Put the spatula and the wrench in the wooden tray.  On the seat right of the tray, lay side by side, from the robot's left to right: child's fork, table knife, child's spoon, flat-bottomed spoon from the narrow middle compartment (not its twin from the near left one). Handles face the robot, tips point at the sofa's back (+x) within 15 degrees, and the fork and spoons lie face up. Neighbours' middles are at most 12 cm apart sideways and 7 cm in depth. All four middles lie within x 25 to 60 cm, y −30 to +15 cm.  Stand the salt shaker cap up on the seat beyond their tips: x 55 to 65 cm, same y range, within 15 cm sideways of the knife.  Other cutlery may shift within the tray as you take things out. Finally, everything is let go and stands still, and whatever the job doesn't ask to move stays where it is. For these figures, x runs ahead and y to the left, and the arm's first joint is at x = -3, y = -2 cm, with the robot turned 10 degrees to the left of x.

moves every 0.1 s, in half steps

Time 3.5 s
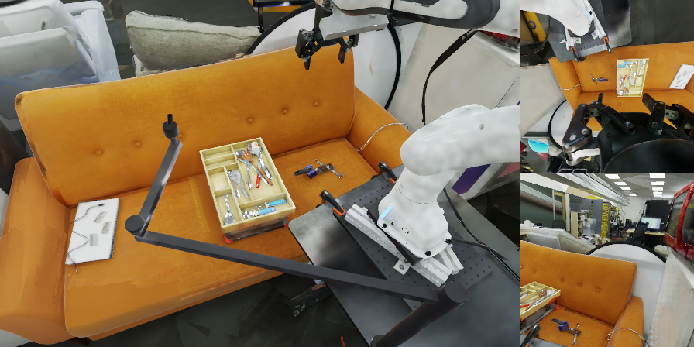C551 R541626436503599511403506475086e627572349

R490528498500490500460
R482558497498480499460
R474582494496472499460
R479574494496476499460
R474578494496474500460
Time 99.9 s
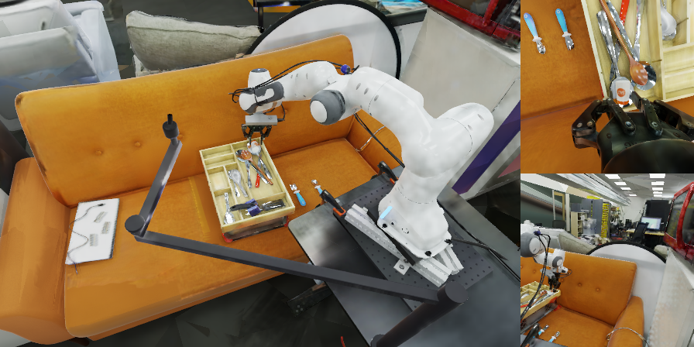C551 R495784520496597478401494491046e563663450

R495516502
R495516502
R496518500
R494520500
R494516500
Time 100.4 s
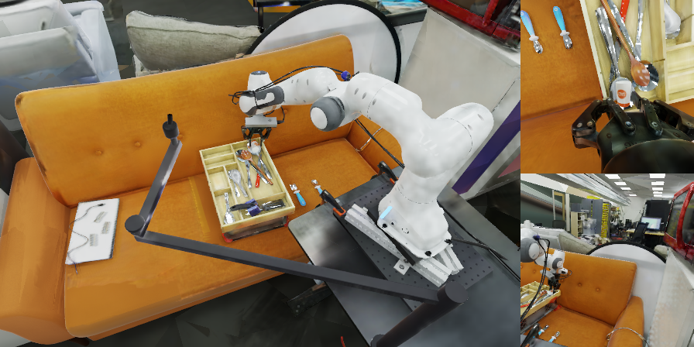C551 R495787519496597478401494491046e564668448

R495512502
R499510502
R501508503
R501506503e504514495
R501506503e504514495
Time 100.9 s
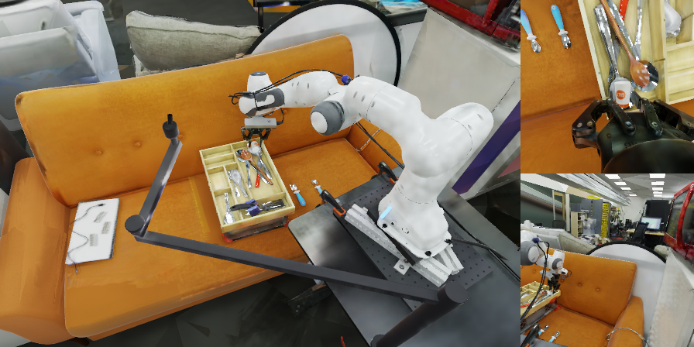C551 R494788519495597478401493491046e564671447

R501506503
R503504503
R504502501
R504502501
R504502501e502502501
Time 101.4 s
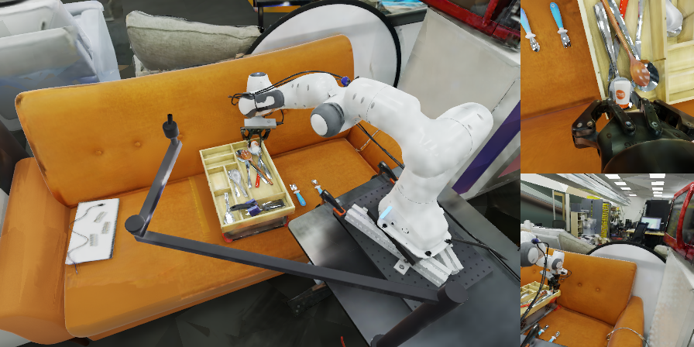C551 R494788519495598479401493491046e564673447

R504502501
R504502501
R504502501
R504502501
R504500501
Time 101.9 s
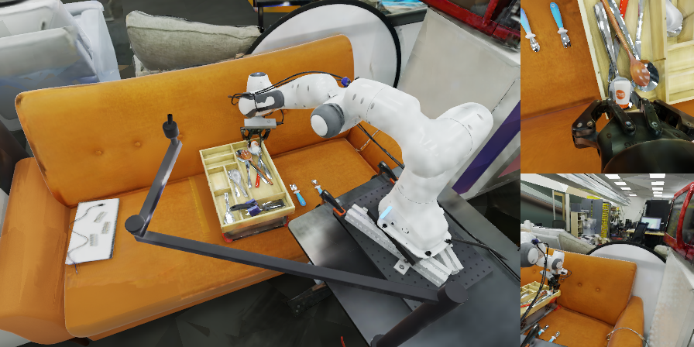C551 R494788519495598479401493491046e564673447

R504500501500500500460
R504500501500500500460
R504500501500500500460e502500501
R494496498499500502467e500500500
R493496497499498502469e498498499
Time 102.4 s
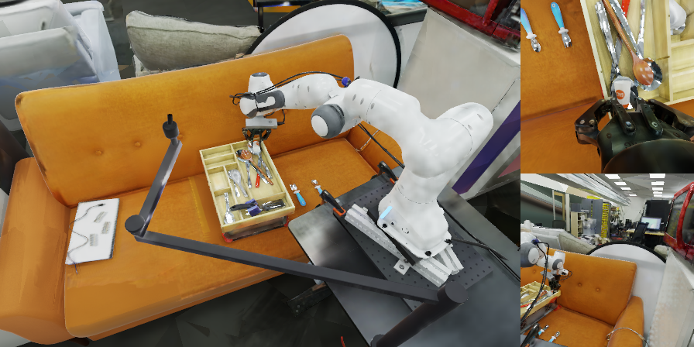C551 R495789520495598479401494492030e565673447

R493496497500498500469e498498499
R493496495500498500469
R493496497
R494496498
R494496498
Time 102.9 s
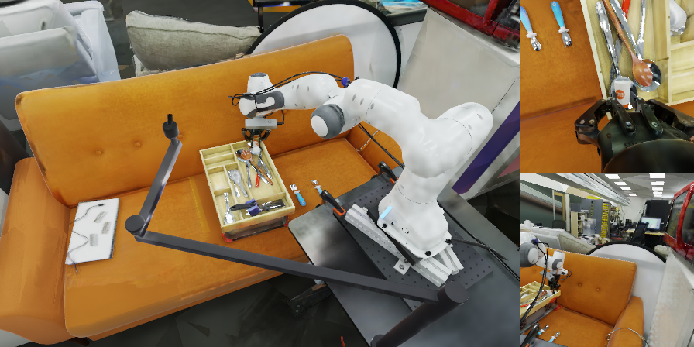C551 R495789520496598479401494490030e564673447

R496496499
R499476502
R503456503
R507424494
R514394482
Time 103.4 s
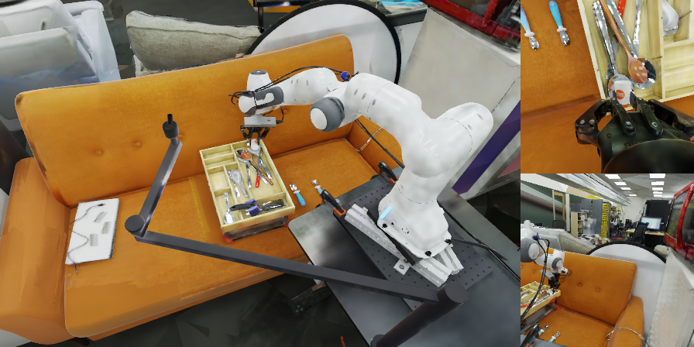C551 R493785521494598480401492491030e563666449

R517408474
R522432470495500496490
R525462473
R526486478
R521496485
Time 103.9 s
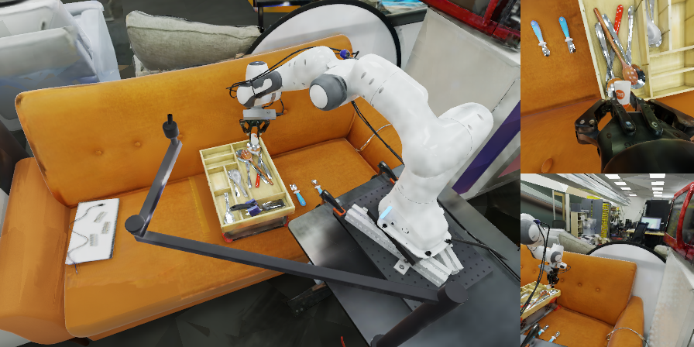C551 R493775519496598479401494491030e561650451

R516496491
R514496491
R513500488
R511506487
R506508490
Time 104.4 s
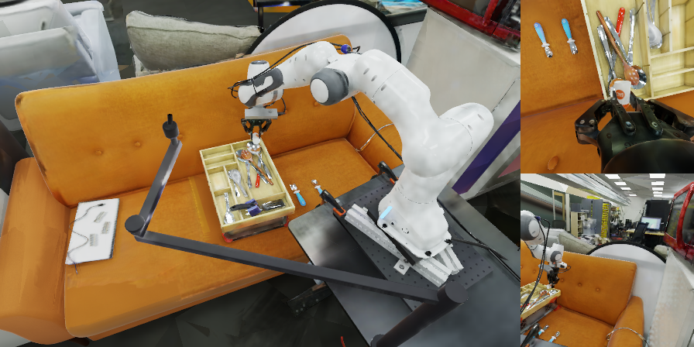C551 R495774518496598479401494491030e561646452

R502508494
R498504499
R497502503
R497500503
R496500505
R499500504
R499500504
R499502504
R497502503
R497500503
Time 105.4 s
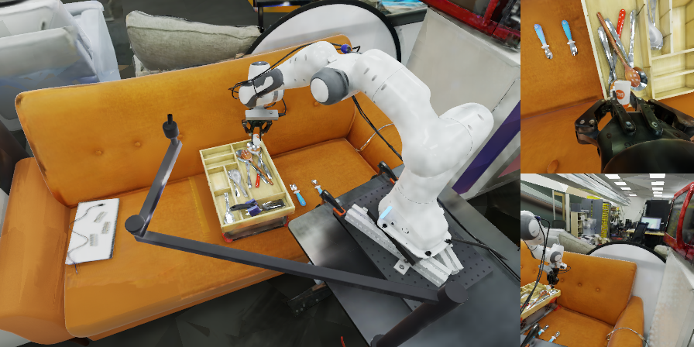C551 R496774517495598479401493492030e561645452

R497502503
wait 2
R500504500
R501504498
R501504498
R501504498
R519502501499488513490
R537500504499478525490
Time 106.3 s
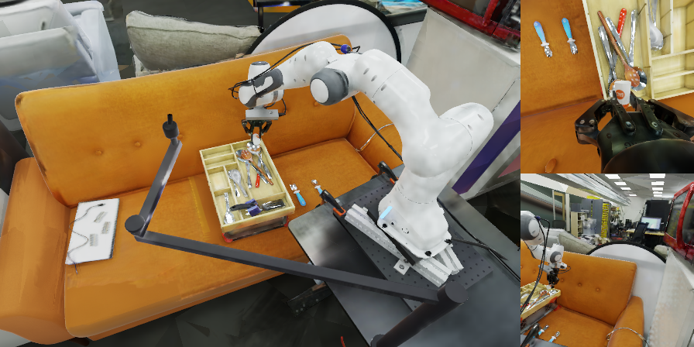C551 R496775518494598479401492488030e562645453

R556496505499470536490
R569488499497466542490
R571476494496464543490
R568466486498462544490
R560466483500460545490
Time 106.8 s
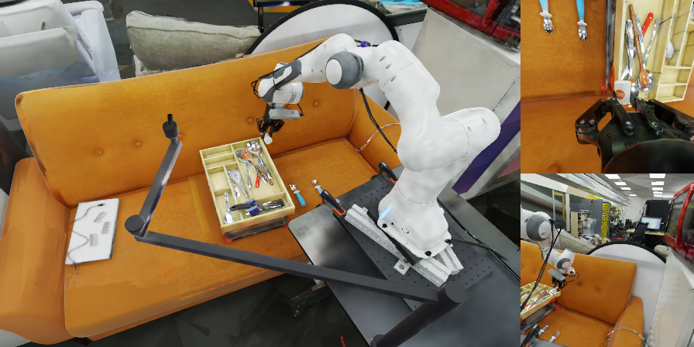C551 R508777522476594475411468468030e575642460

R556468479500460545490
R551474479500460545490
R548480482500460545490
R544490485510466545490
R542500491519472544490
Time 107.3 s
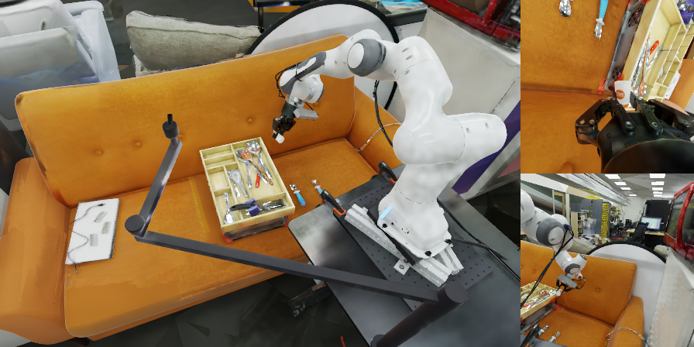C551 R520777522459585468432448449030e593642467

R540512492527478545490
R536518495534480545490
R533524498536482546490
R530526501538482545490
R526528504538484545490
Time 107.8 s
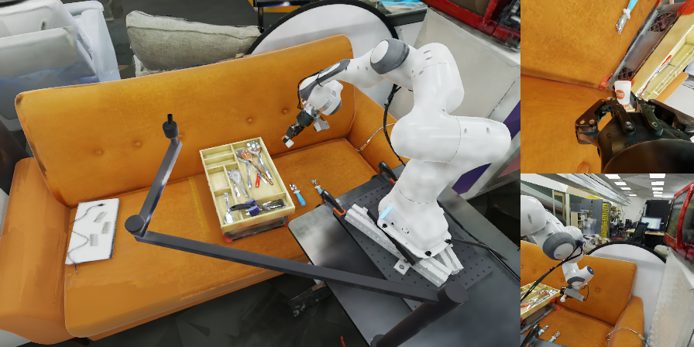C551 R531784523440577477454444431030e611649468

R521530506538484545490
R515532510544486541490
R511534515549488534490
R505538519556492526490e560572474
R500538522558494521490e550570472
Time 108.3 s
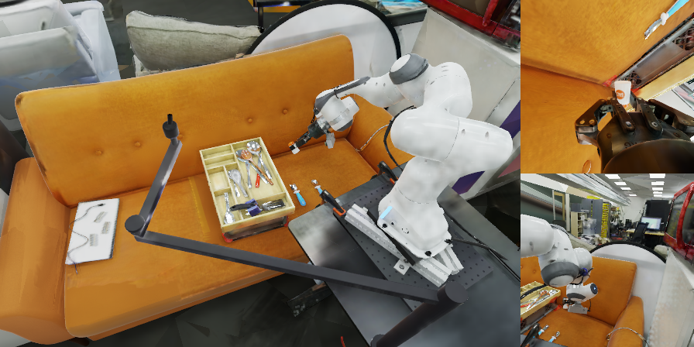C551 R539795523426567491471456415030e626663465

R494538521560498517490
R492536520560498517490
R493534523562500518490
R496538522563500516490
R491524522550500509490
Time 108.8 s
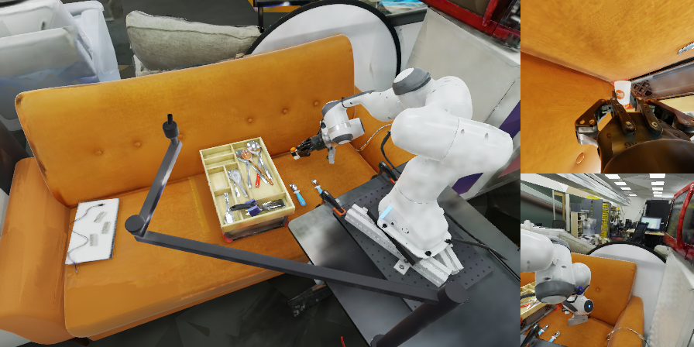C551 R541804524420558512473482406030e629673461

R489530517541496505490e436506509
R484530513533494502490
R483530511525492501490
R481518510517494500490
R483516506511494500490
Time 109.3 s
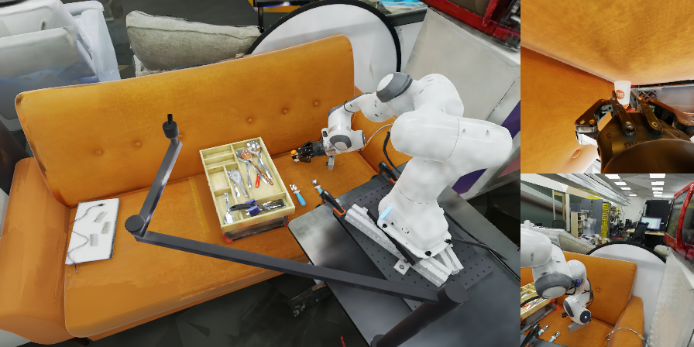C551 R542810526418553522473498404030e619675462

R482514502506496500490
R484516496
R486518492
R487520490
R487520490
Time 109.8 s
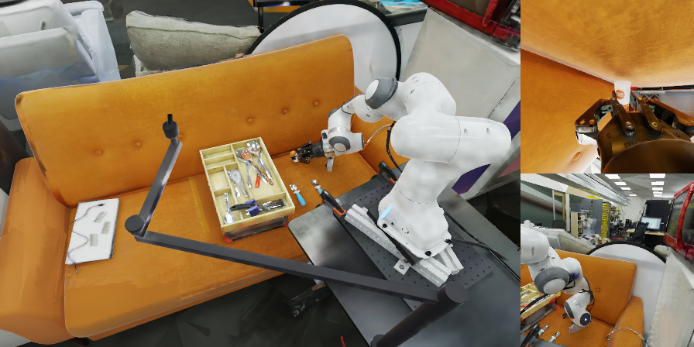C551 R541813527418552523473500404030e612676462

R487516489499494497490
R487512489497494497490
R488508487
R492506486
R495506485
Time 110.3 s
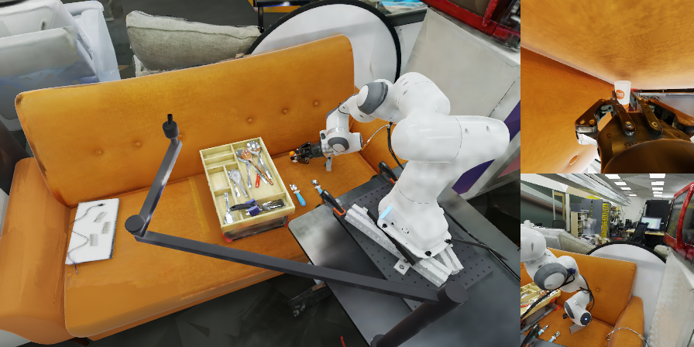C551 R540815528418552522475502403030e606677461

R496506483494500498490
R495504485
R496502488
R498498495
hold
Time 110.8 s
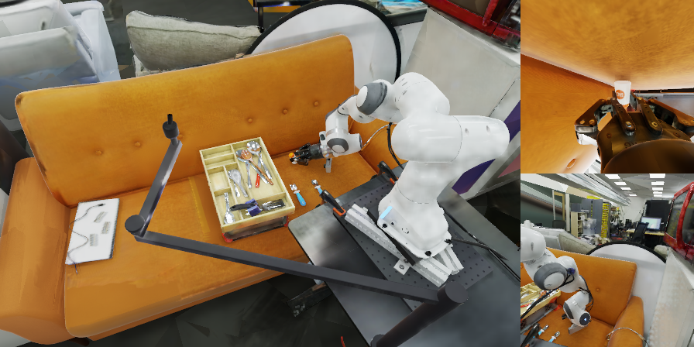C551 R540815526418552521475500403030e606677461

hold
hold
hold
hold
hold
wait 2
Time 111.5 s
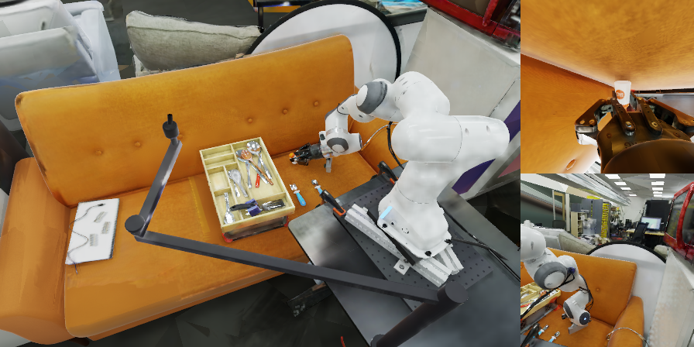C551 R540815526418554521475500403030e606676461

hold
hold
hold
hold
R499498502501500503522
R499498502501500503522
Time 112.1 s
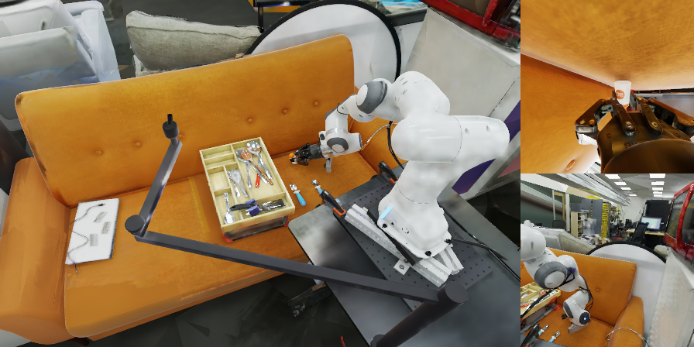C551 R540815525418554521475500403034e606676462

R499498502501500503522
R501498503501500503515
R501498503499500502505
hold
hold
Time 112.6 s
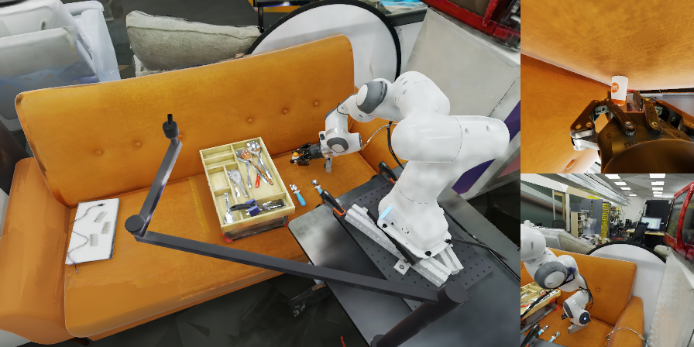C551 R540815526418554521475500403052e606676462

hold
hold
hold
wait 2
R517476494
R534450490
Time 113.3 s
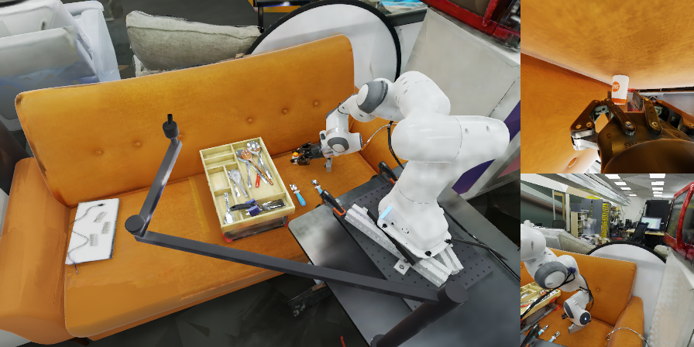C551 R540814526418553521475499403051e607674462

R536430484484500496500
R533416481469498492500
R521410474456496487500
R512410468446494483500
R506412464443494480500
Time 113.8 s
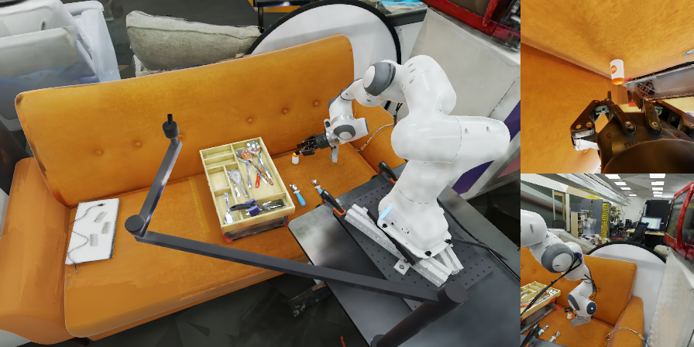C551 R545801527419558511473480406051e608660467

R501416460442494479500
R495422457442496479500
R493428457441496481500
R484432453447502475500
R477436450453506467500
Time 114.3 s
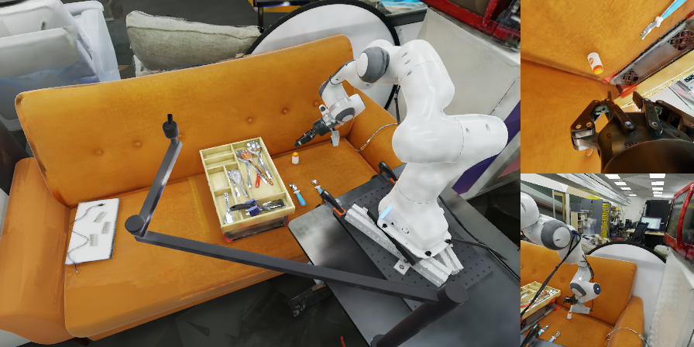C551 R542788523426566489470452418051e600645468

R459440441458510460500
R446442434461512457500
R463458447475508465500
R463462447476508463500
R463464447474510462500
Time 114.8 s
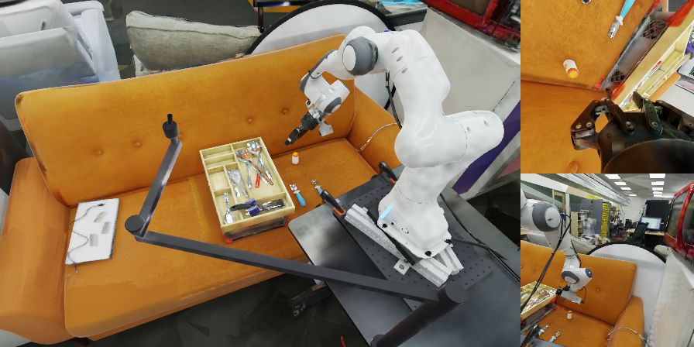C551 R532779514439576477454442433051e586633464

R477472459480510469500
R465472456479510466500
R458472454476512463500
R470478462482508469500
R457476457487514467500
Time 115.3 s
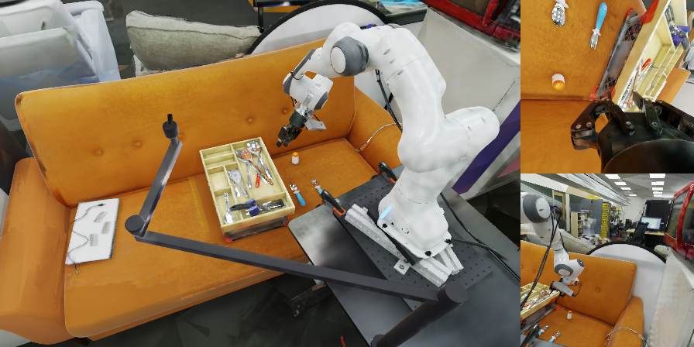C551 R523775507452582469439443445051e575628459

R450476452492520467500
R465480463496516473500
R458482460503522469500
R453484456509528465500
R466486465509522471500
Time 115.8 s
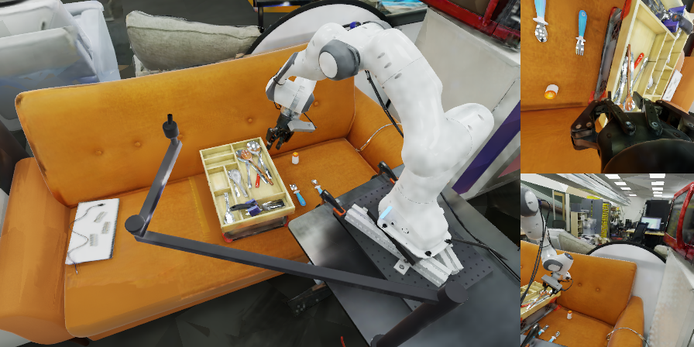C551 R513773500463589473423454456051e564623451

R457486457510524469500
R450486457511530468500
R467488468510524474500
R459488462512526470500
R453490460511528468500
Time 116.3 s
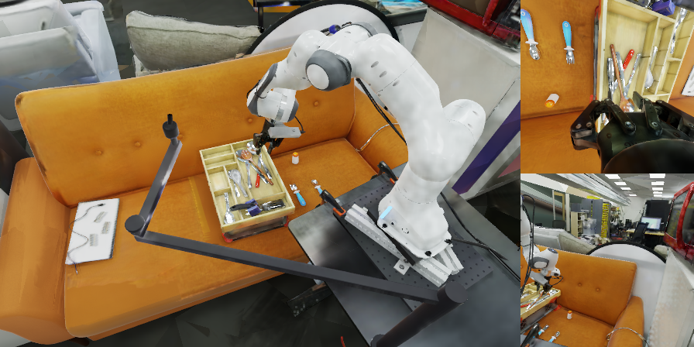C551 R503773493475595481410471468051e552621439

R466490472510524474500
R460490469510522474500
R463494473512522475500
R466496478509522476500
R472500483510516480500
